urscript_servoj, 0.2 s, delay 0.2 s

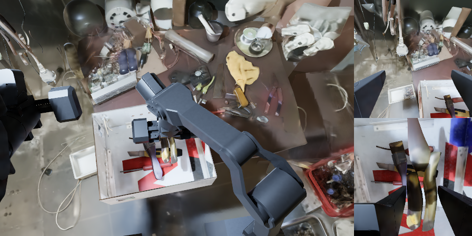R joints 30 108 78 -54 -4 31, 310 -24 158, 5 11 -99, 0 -99 -11, 38. L joints 1 70 74 -43 1 -1, 355 222 391, 78 -1 -63, 1 -100 3, 86. Camera 67 -21 866, 39 -5 -92, -14 -99 0
servoj([0.5313, 1.8892, 1.3637, -0.9505, -0.0713, 0.5375]) # right
rq_move(141) # right
servoj([0.0160, 1.2223, 1.2924, -0.7548, 0.0179, -0.0179]) # left
rq_move(0) # left

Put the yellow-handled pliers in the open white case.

servoj([0.7593, 2.0658, 1.2890, -0.6208, -0.0796, 0.7060]) # right
rq_move(182) # right
